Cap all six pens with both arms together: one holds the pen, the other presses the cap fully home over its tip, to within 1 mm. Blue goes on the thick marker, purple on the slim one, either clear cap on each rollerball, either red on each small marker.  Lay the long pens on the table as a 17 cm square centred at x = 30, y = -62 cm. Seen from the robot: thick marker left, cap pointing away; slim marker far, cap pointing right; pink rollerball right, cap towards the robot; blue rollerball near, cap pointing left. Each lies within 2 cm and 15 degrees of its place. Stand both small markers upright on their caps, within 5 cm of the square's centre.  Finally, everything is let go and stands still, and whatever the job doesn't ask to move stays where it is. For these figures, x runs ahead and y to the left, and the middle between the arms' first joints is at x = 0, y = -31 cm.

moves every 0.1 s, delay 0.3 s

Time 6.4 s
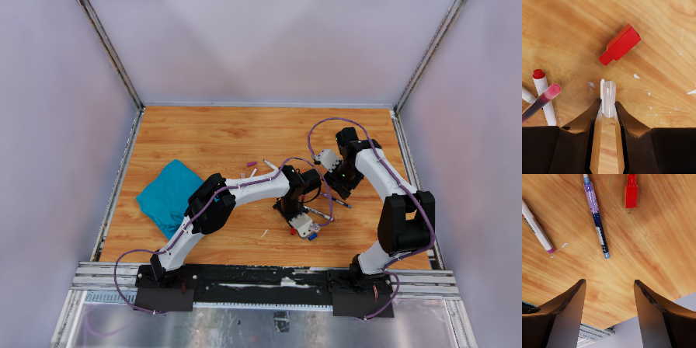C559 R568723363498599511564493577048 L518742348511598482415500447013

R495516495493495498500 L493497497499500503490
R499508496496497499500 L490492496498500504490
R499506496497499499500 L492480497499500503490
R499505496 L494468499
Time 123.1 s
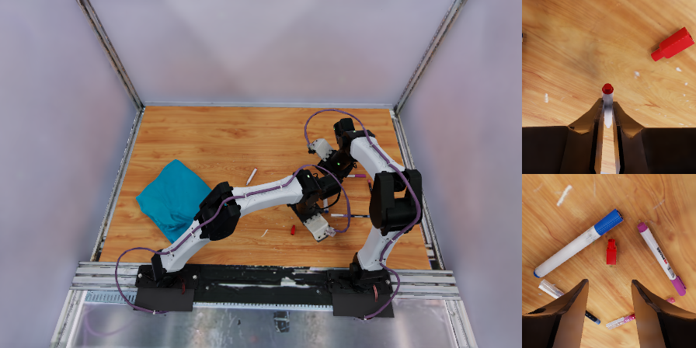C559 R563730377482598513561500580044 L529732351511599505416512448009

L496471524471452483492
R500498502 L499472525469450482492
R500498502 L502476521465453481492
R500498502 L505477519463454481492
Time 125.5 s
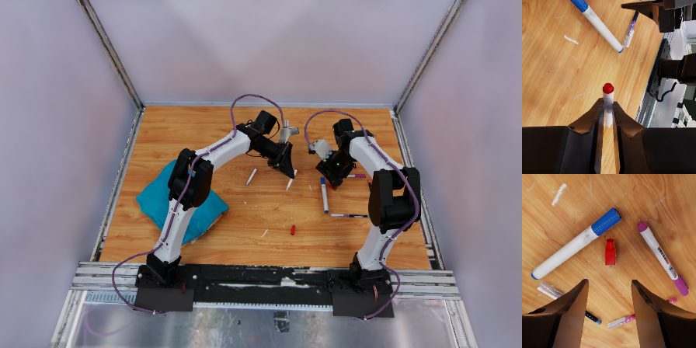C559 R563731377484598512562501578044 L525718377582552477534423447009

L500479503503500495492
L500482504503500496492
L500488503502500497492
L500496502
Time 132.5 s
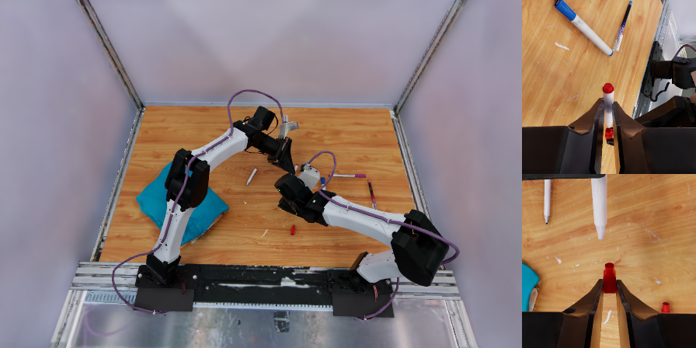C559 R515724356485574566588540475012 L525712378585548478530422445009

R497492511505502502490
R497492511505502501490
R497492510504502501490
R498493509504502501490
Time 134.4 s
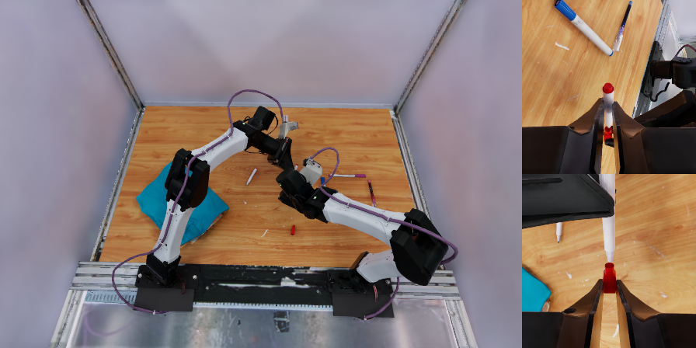C559 R516721362487570570586544473012 L525712378585548478530422445009

R500501496498497500490
R500502496498498500490
R500502496
R500501497
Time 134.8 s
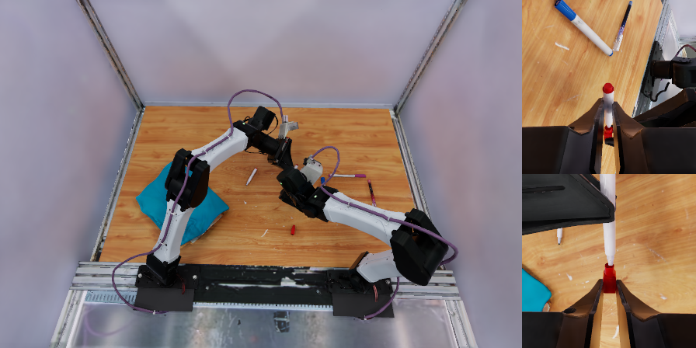C559 R516721363487570571586544473012 L525712378585548478530422445009

R501501497
R501501498
hold
hold
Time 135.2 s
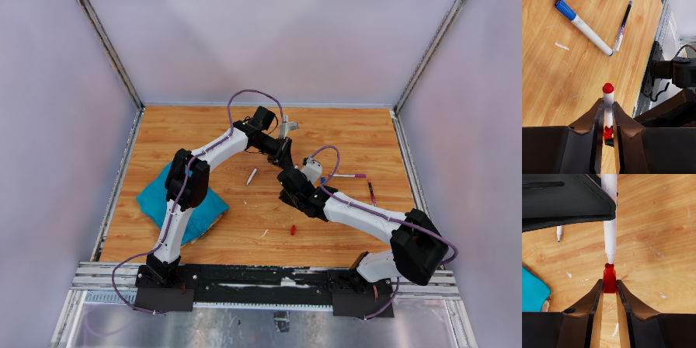C559 R516721362485570570586544474012 L525712378585548478530422445009

hold
R501499501
R502498502
R502497503
R503497505
R503497506
R502495507
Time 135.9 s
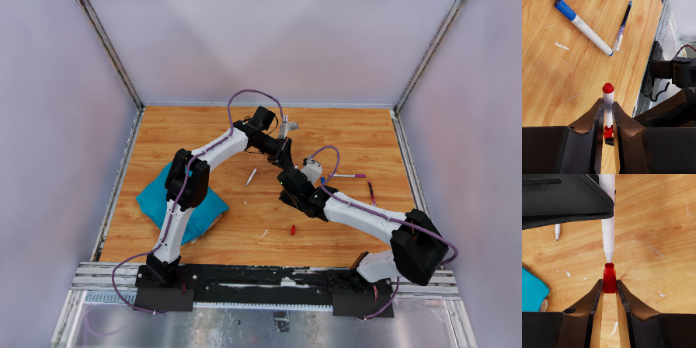C559 R516721362485571569586543474012 L525712378585548478530422445009

R501495505
R499495505
R499495505
R499495505
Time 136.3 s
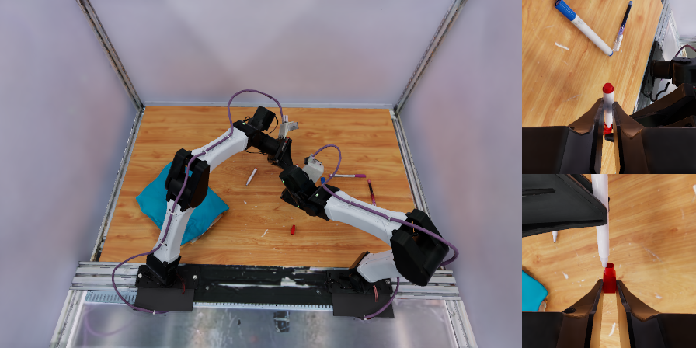C559 R517721362486572568587542473012 L525712378585548478530422445009

R499495505
R499495505
R499495505
R500496505
R501497504
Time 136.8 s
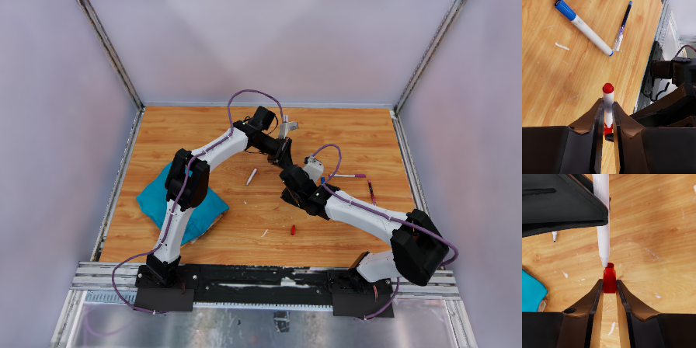C559 R517721362485572568587542474012 L525712378585548478530422445009

R501499502
hold
hold
R502499504
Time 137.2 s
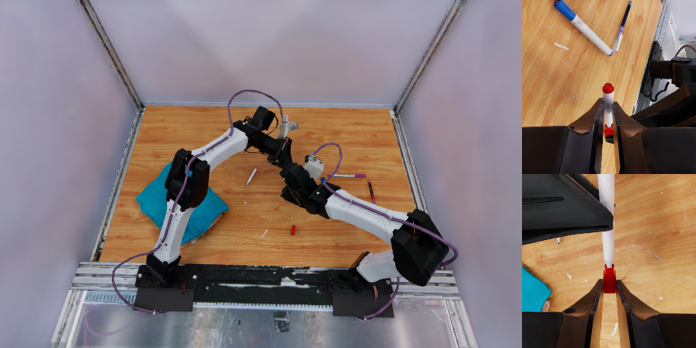C559 R517720363485571568586543474012 L525712378585548478530422445009

R503497507 L499500499
R503496509502501499490 L499502497498500501492
R503494509503502500490 L499503495497500501492
R503493510504503500490 L498504494496500502492
R503492512504504500490 L498505493496501502492
R503492511504504501490 L497506494496500502492
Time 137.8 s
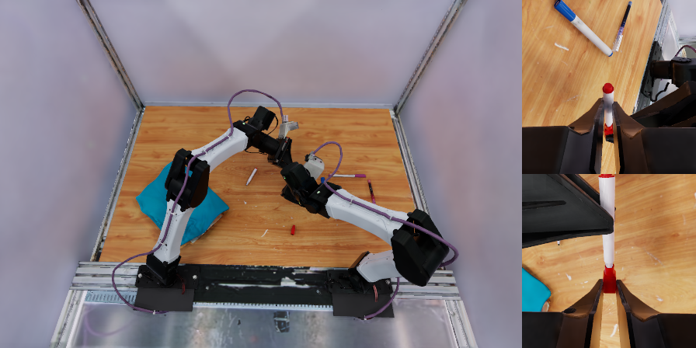C559 R517720364485571569587543475012 L525712378585548478529422445009

R503492511504504501490 L497505494496500502492
R502492511504503501490 L497505494496500502492
R503492511504504501490 L497505494496500502492
R503492511504504501490 L497506494496500502492
R502493510504503501490 L496506494496500502492
R502493510504503501490 L496506494496500503492
R501493509504503501490 L496506493495500503492
R501493508504503501490 L496506494496501503492
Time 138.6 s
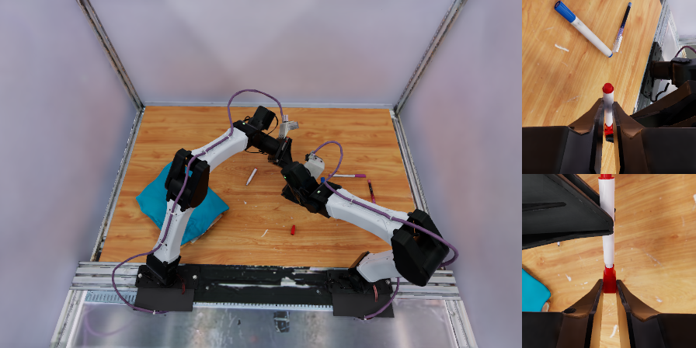C559 R518720364485571569587543474012 L525712378585548478529422444009

R500494508503503501490 L496506494496500503492
R500494508503503501490 L496506494496500502492
R501494508503503501490 L496506494496501502492
R501494506503502501490 L498504495497501502492
R500494505503502501490 L498502495497501502492
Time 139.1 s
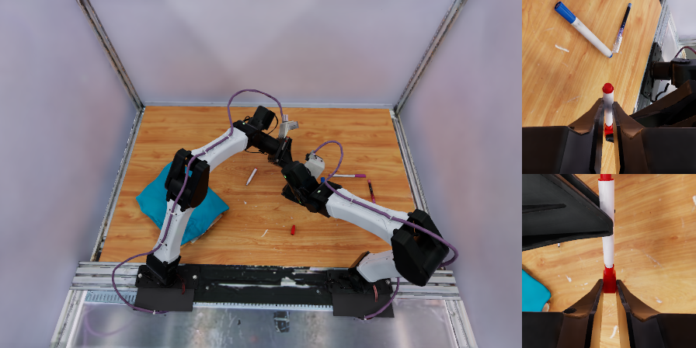C559 R518719365486571569587543474012 L525712378585548478529422445009

R500494505503502501490 L498502495498501502492
R500494505503502501490 L498503495498501502492
R500494505503502501490 L498503495498501502492
R500494505503502501490 L498502495498501502492
R500494505503502501490 L498503495497501502492
R500494505503502501490 L498503495497501502492
R500494505503502501490 L498503495498501502492
R500494505503501501490 L498503495498501502492
R501495504503501501490 L498503495498501502492
R500495504503501500490 L498503495498501502492
R501495504 L498503495498501502492
R501495504 L499503495498501502492
R501495504 L498503495497501502492
R501495504 L498503495497501502492
R501496503 L498503494497501502492
R501496503 L498504494497501502492
R501496503 L498504494497501502492
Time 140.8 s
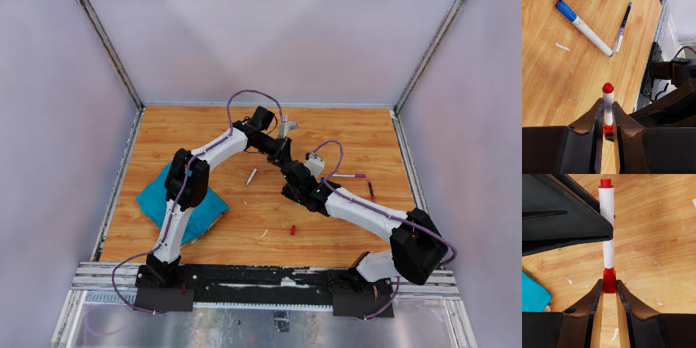C559 R518719366486570570586543474012 L525712378585547478529422445009

R501496503 L498504493497501502492
R500496503 L498504494497501502492
R500496502 L498505494497501503492
R500496502 L498505493497501503492
R500497502 L498504493497501503492
R500497502 L498505493497501503492
R500497502 L498505493497501503492
R500497502 L498505493497501503492
R500499499500500500490 L498505493497501503492
R499501496499499500490 L498505493497501503492
R499502496499499500520 L498505493497501503492
R499502496499499500520 L498505493497501503492
R501503495498499499518 L498505493497501503492
R497520476489493498500 L503499500
R498529463484492496500 L506496501503501498492
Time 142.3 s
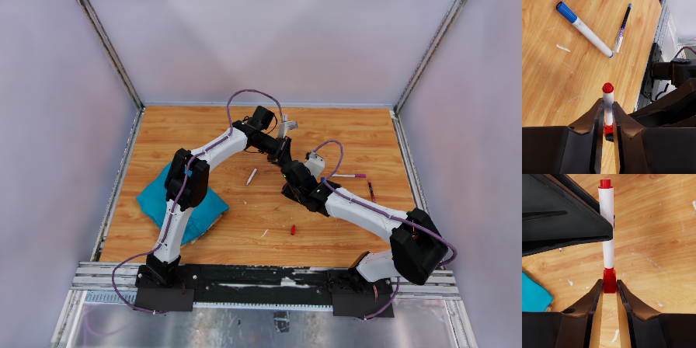C559 R519717369489567574585545473021 L524712378585548477531421447009

R499528456483493496500 L506496501503501497492
R498524443483490495500 L507496502503501497492
R495523431481487494500 L507496502503501497492
R498531424473480489500 L506494505504501496492
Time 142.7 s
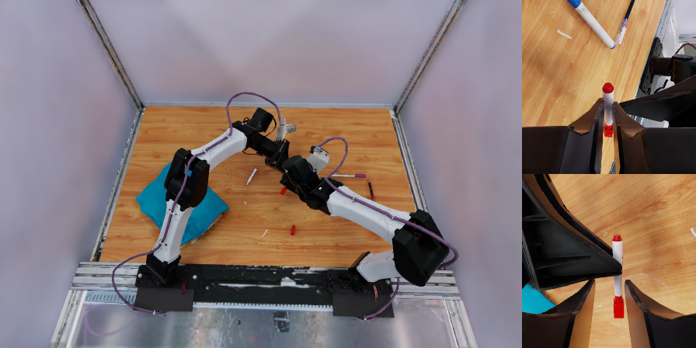C559 R520712372492561579583548472030 L523714377583550476533421449009

R503544422465475483500 L505492510506500496492
R522551439456475477500 L504492512506499496492
R534554450449474474500 L504492512505499496492
R546552466442474477500 L504492512505499496492
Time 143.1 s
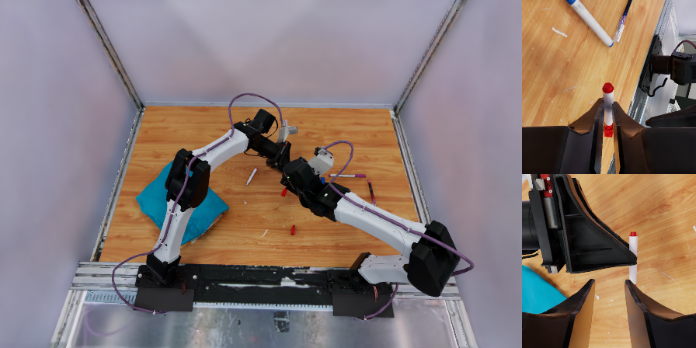C559 R519703368492555583581553473030 L524714375583550475533420449009

R548554471435473482500 L504492512505499496492
R546559470431472492500 L504492512505498496492
R540559466430472503500 L503493512504498497492
R532562463432473516500 L510487520508496495492
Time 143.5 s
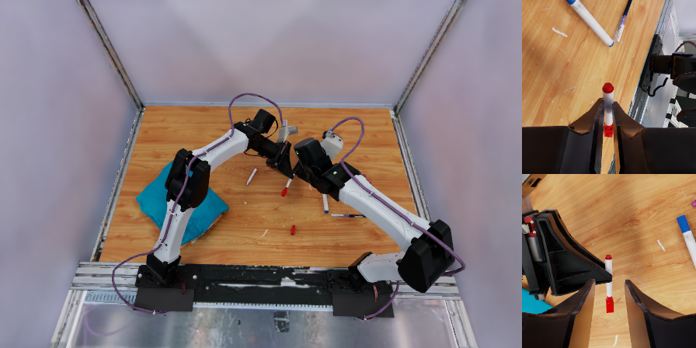C559 R533699375502569573587535465030 L524714375582550474533421449009

R524560464436476526500 L516481528512494495492
R517560467443480535500 L534465533523491491492
R511557470449485541500 L548453536532489488492
R496549467457488541500 L562448517540487485492
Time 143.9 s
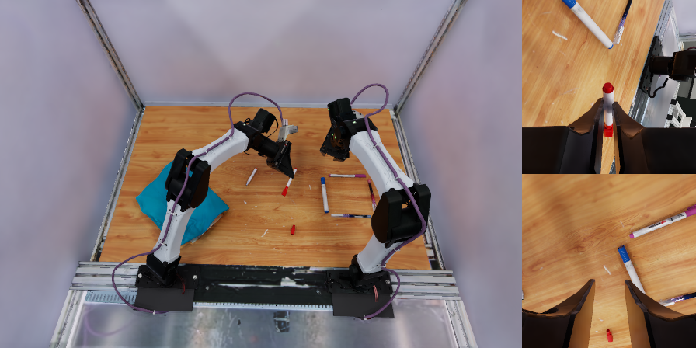C559 R558707391508590544589513457030 L525713376583550476532421447009

R483539465464490540500 L571438500546486481492
R462524456470490537500 L573435487551485478492
R448512452474490534500 L572429484554484474492
R441505449476490531500 L570439487554483472492
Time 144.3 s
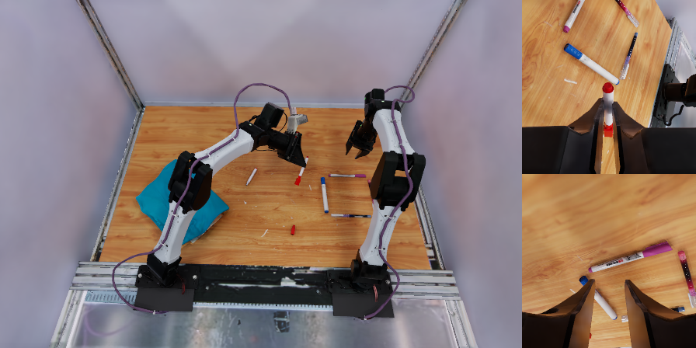C559 R582723400496598520587513453030 L537708382588547494531435431009

R441504449476491530500 L565454488552483473492
R442505450476492529500 L557475488545484476492
R443506451476493528500 L553491488539486479492
R443507451476493528500 L540509495528488484492
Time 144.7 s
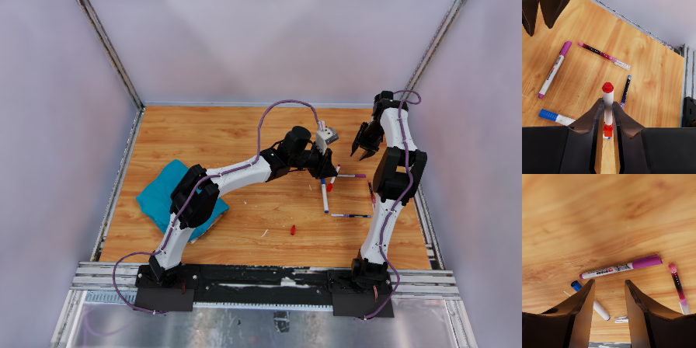C559 R585726401490598516587517454030 L558700371594533513526461411009

R446506452477494527500 L526520501520489489492
R451502456479495525500 L511516509513490491492
R459496461482498522500 L503508512509492490492
R468491469486500519500 L499511513506493491492
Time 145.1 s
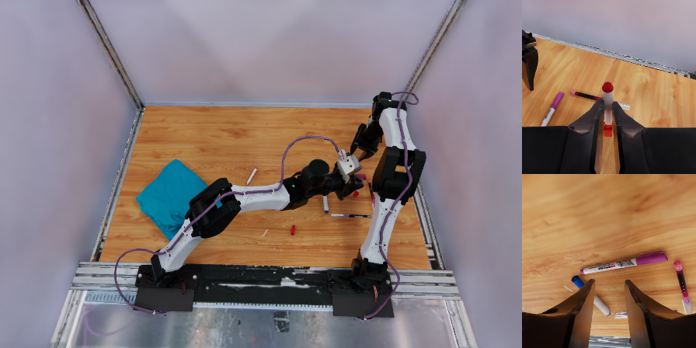C559 R582727399485598512588519456030 L578702359597509525525493403009

R475489476489501517500 L497523511504494493492
R479489481492501514500 L496532509502495496492
R483490486494501512500 L496534508501496498492
R487492490496501509500 L496522508501496497492
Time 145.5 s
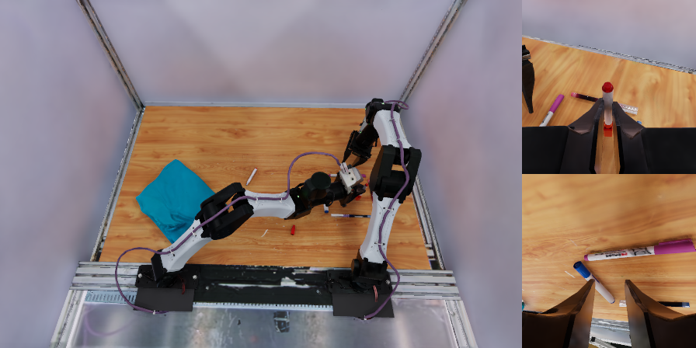C559 R576729393476597501588522457030 L581709359596503528528499404009

R490493494498501507500 L496509508502496496492
R494495498499501504500 L496500507502496495492
R497496500 L496498507502496495492
R500497502 L496500507502496496492
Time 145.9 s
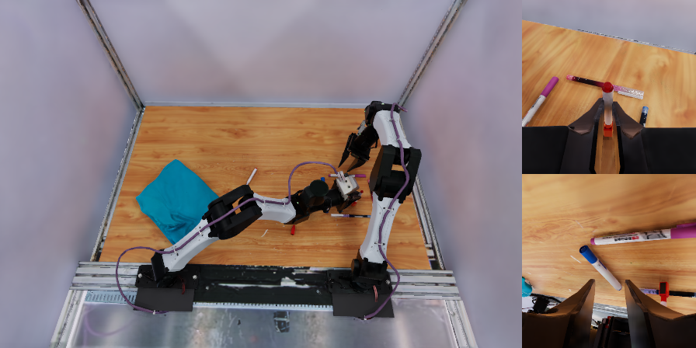C559 R572728390468595495585527456030 L580721359596505529529499404009

R501498503 L495504507501496497492
R501499503 L495504507501496497492
R501499503 L495503507501496497492
R502499503 L495501507501496497492
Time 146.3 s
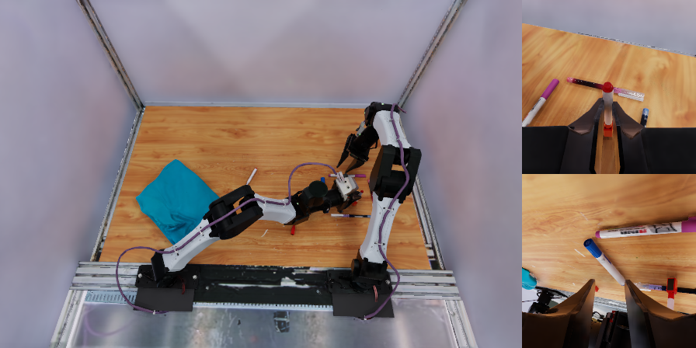C559 R570727389464593494584529455030 L581721360596503529529500404009

R502499503 L495501507501496497492
R502499503 L495500507501496498492
R501499503 L495500507501496498492
R501499503 L496501506501497498492
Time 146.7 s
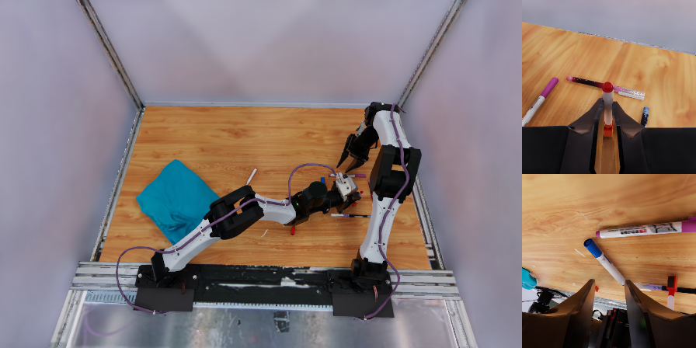C559 R570727389464593494584529455030 L581722360596503529529500404009

R501499503 L497499504501497498492
R502499503 L498499503
R502499503 L499499502
R502499503
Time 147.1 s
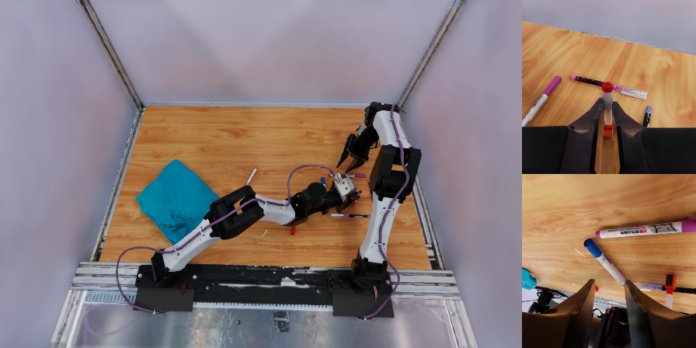C559 R570727389464593494584529455030 L580722360595501531531500405009

R501499502
hold
hold
hold
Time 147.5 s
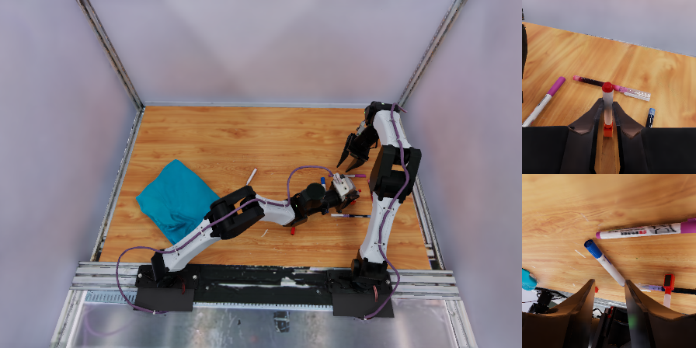C559 R570727389465594495584529455030 L580722361594500533533500406009

L501500500500501500522
L500500500500501500522
L501500500500501500520
hold
hold
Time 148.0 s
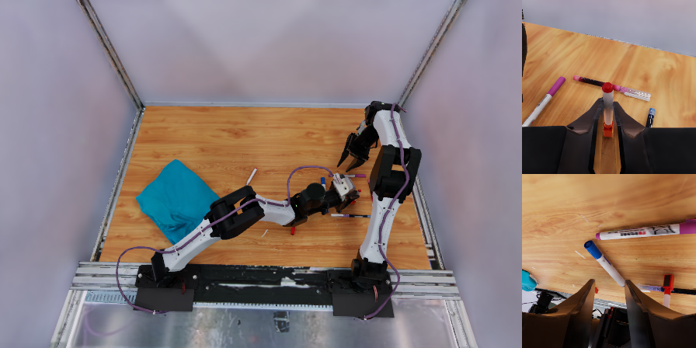C559 R570727389465594495584529455030 L580722361594500533533500406019

hold
hold
L500498500
L500498500
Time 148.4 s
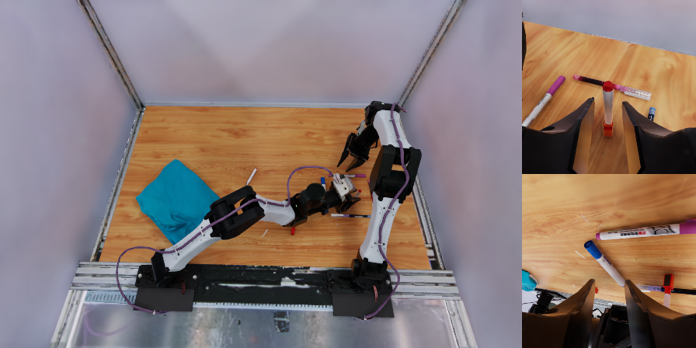C559 R570727389465594495584529455030 L579722361594500533533500406029

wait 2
L500497499499500501500
L499495499
L497490498
L494484497
L491473496
L488461494
L487447494
L487437495501500497500
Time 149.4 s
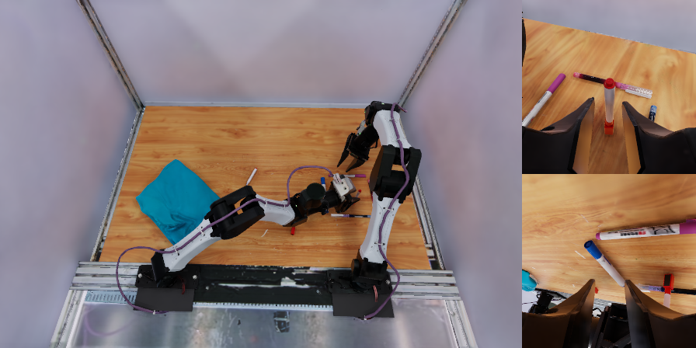C559 R570727389465594495584529455030 L579723361594502533533500406029

L487448497499499498500
L485466499497497502500
R499500501 L477495498489492510515
R499500501500501500500 L469516496482487518515
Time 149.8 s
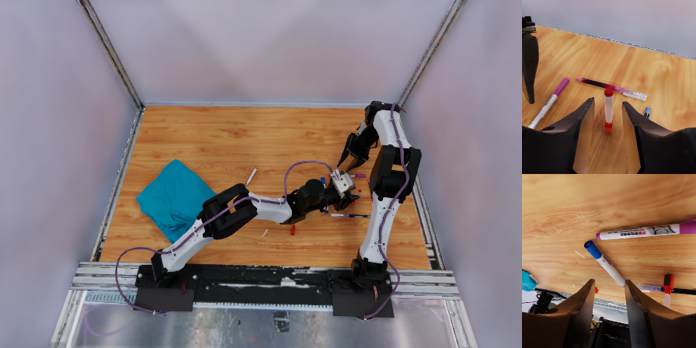C559 R570727389465594495584529455030 L577716360594503533533500406029

R492499503500503500500 L452522486473480525510
R485498504501504501500 L439518476468474530500
R465497505501504501500 L428510465464469532500
R446495504 L423506455462467534500
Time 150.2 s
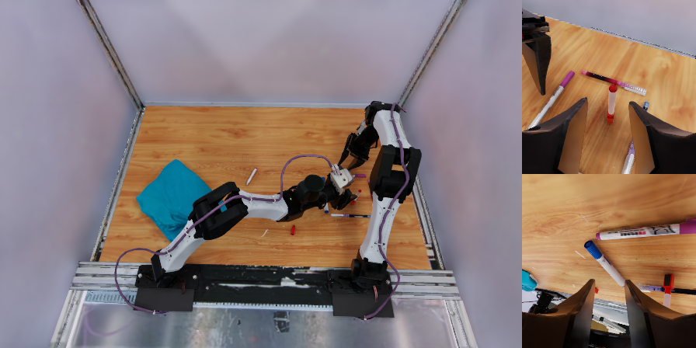C559 R570727389465594495584529455030 L573712360593510536536497407044

R430497500500500501500 L420511453460465536500
R423500497500498502500 L417515456460464538500
R438503495 L418520460461464538500
R455505495499500502500 L418522460462464538500
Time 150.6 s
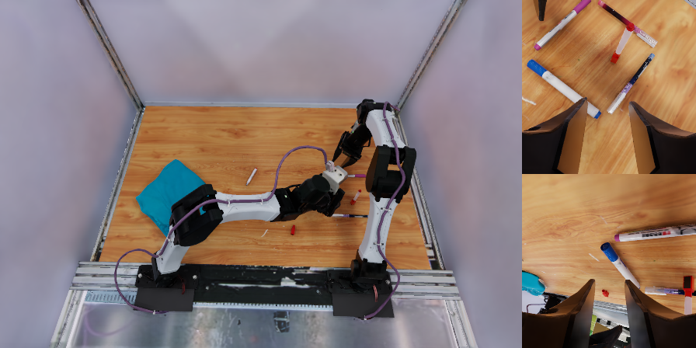C559 R561726391466594497584529453030 L556715352572551547562483423044

R477503498 L428531465466468535500
R491501500499503501500 L435542470468471534500
R497501499 L444547475474478530500
R498501499 L453541481480482524500
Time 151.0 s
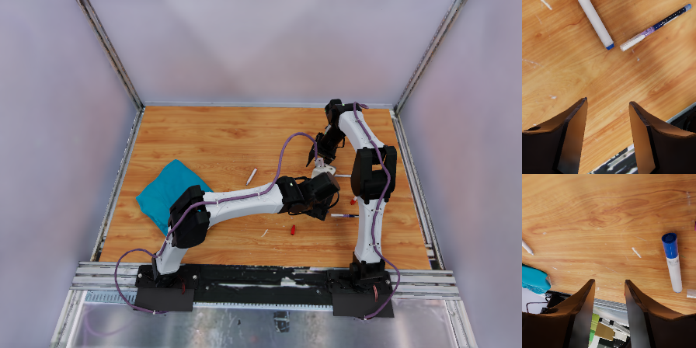C559 R542727390466594495586529457030 L541715343542582540585480452044

R498501499 L465525487488488516500
R498501499 L476513490493492510500
R498501499 L482507491496496508500
R499501498 L483507492497497508500
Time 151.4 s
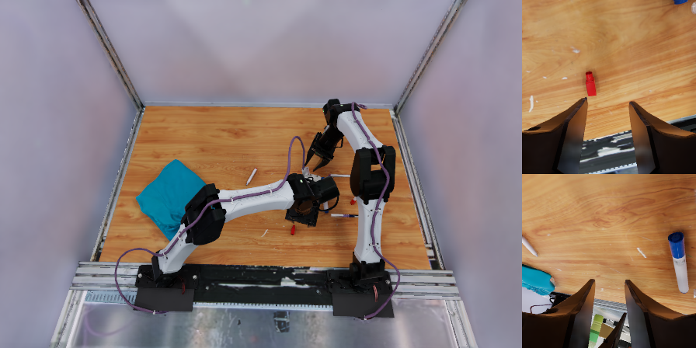C559 R541727390466594495585528455030 L529728338513596524596493473044

R499501498 L483507493497498508500
R500501498 L484507494498498507500
L484507494498498507500
L484507494498498507500
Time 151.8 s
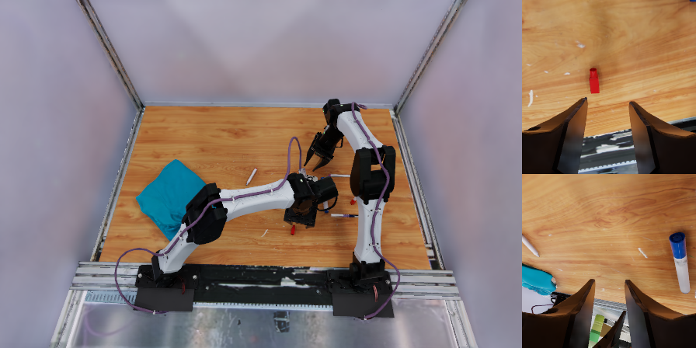C559 R540727390466594495585529455030 L528729337512597522597494477044

L485506494498498507500
L488505496499499506500
L493503498500499504500
L496502499
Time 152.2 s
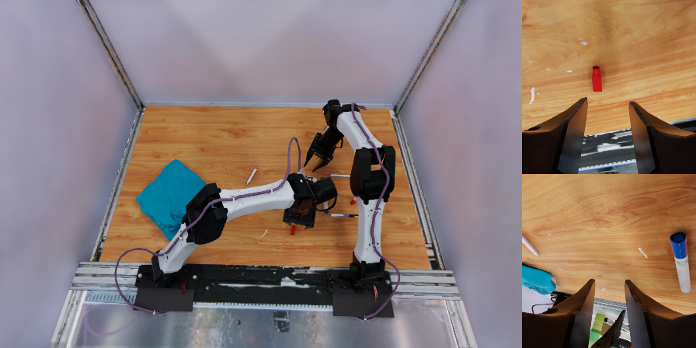C559 R540727390465594495584529455030 L527729337510597521597495478044

L498502501
hold
L500500502
L501500502
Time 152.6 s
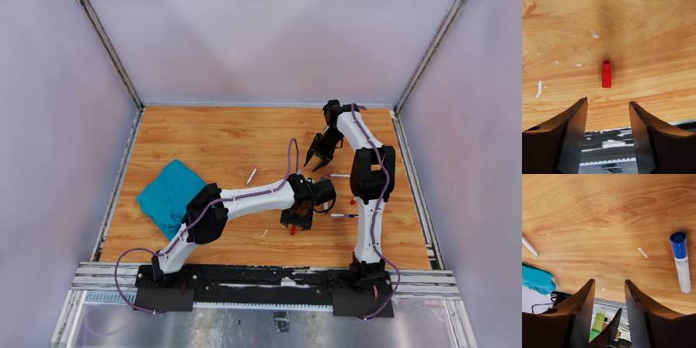C559 R540727390465594495584529455030 L524730336505598519598499479044

hold
L501500502
hold
hold
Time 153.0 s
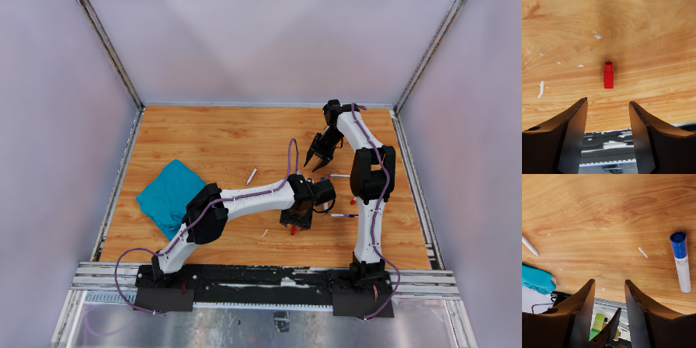C559 R540727390465594495584529455030 L523730336504598520598500479044

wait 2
R500497501501500500500 L505502501500501498488
R500494502 L508505502501501496488
R500494502 L506514501500501497492
R500495502 L505521500
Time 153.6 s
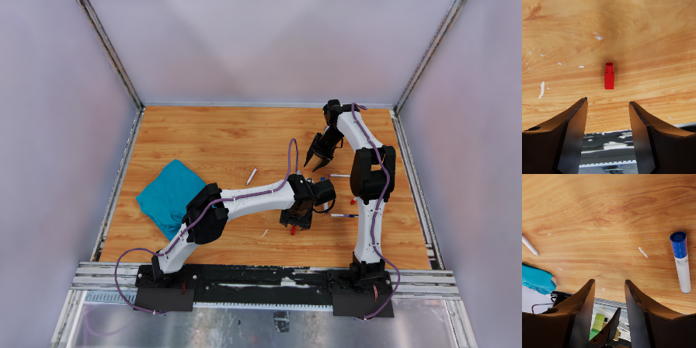C559 R540727390465594495584529455030 L523730336504598520598500479042

R500496503 L504523499500501498500
R500496503 L504523499500501499500
R500496503 L505518499
R500496503 L505513500
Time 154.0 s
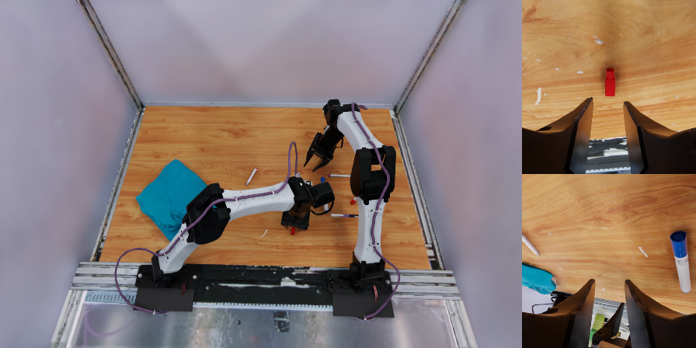C559 R540727390465594495584529455030 L523735336504598520598501479032

R500496502 L505508501
L505504501
L505502501
L504501501
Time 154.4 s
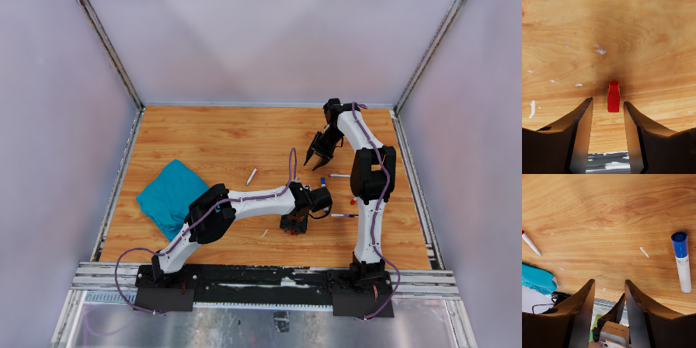C559 R540726391465594497584530455030 L522741336502598520598502479032

L504500500
L504500500
L504500500
L503500500
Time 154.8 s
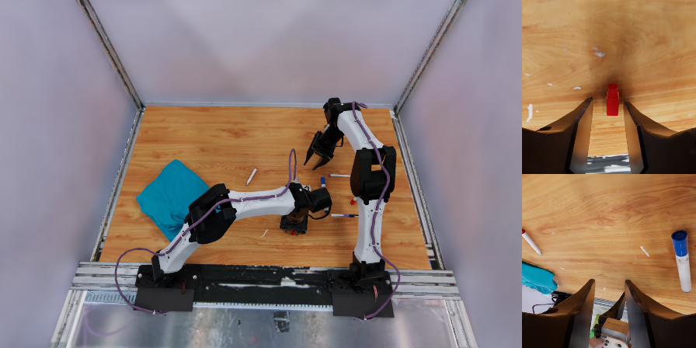C559 R540725391465594496584530455030 L522742336503598520598501479032

L503500500
L503500500
L503500500
L503500500
L503500500
L503500500
L503500500
L503500500500501499467
L503500500500501499467
L501500500500501500480
L499500499499501501490
L499500499499501501490
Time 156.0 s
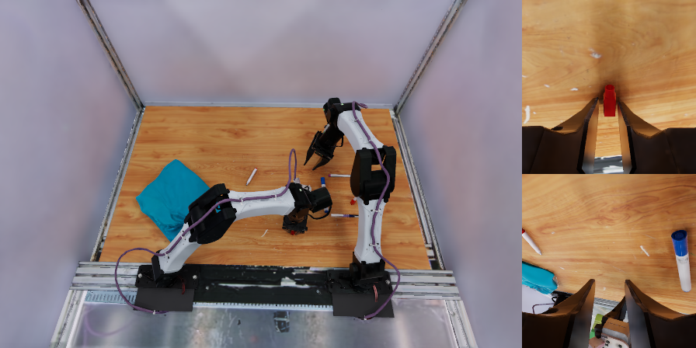C559 R540725391465594496584530455030 L523742336505598520598500479016

L498500499499500501490
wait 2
L497500499
L496500498499500502490
L494496497499500503490
L491492496498500504490
L494480497498500503490
L498467499499500501490
R500500499 L513456505502499493490
R500500498499501500500 L524451509504498485490
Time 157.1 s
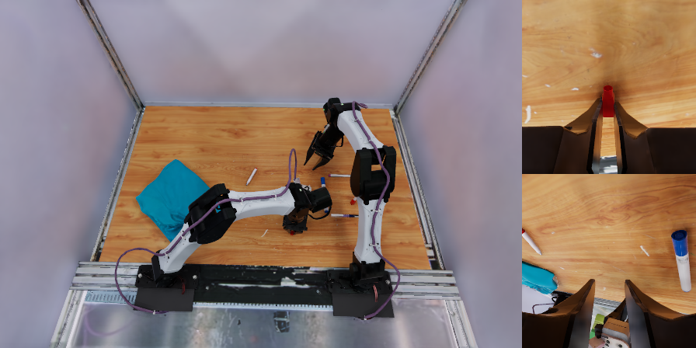C559 R540725391465594496584530455030 L522741336503598520598501479011

R495497498498502500500 L524445515507495474490
R490495498496503499500 L524435521509491462490
R473489503495504499500 L516420528513487447490
R458485508495504498500 L511409538516483434490
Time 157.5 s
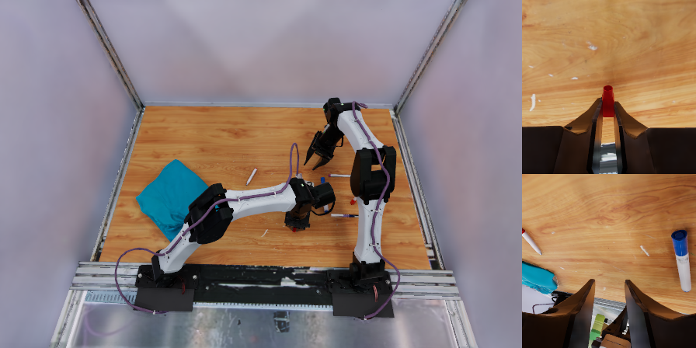C559 R540725391465594496584530455030 L525735337505598521598499479011

R437492509495502498500 L499430539517481432490
R426505505492502498500 L493452537517482434490
R421519500491503498500 L491485529512485447490
R421526500493504499500 L488505523509488458490
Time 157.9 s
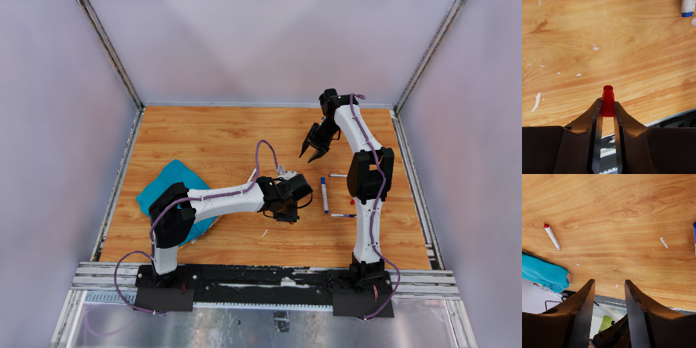C559 R533716395464593502583533455030 L520723341536588531593466488011

R426534494494503499500 L496495524507492467490
R430540489495502499500 L506476527508495473490
R448545483492502497500 L519458530509498476490
R462547483492502496500 L517461526508499482490
